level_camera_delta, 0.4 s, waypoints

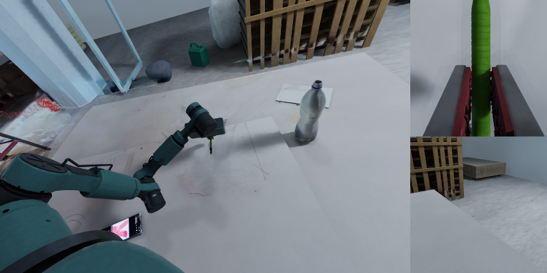R 512 332 -40, 58 -2 82, 82 1 -58, 86. L -118 602 546, 0 92 38, 100 0 -2, 9. Base. Head 37 52. Camera 647, -17 72 67, 97 23 0

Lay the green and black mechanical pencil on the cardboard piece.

R500500500500500500500 L500473501500500500491 B500500500 E500500
